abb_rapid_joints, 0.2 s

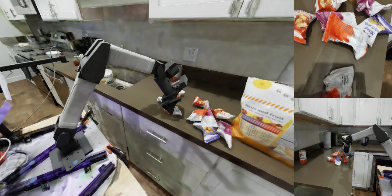R joints -15 125 103 -40 29 39, 470 -185 32, 28 -57 -77, -88 -47 3, 73. Camera 49 -423 418, 58 59 -57, 72 -69 1
MoveAbsJ [-14.9,125.0,102.7,-39.6,28.9,39.3], vmax, fine, tool0;
g_MoveTo 73.2;

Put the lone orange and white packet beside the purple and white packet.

MoveAbsJ [-15.0,126.3,102.1,-36.8,27.0,37.8], vmax, fine, tool0;
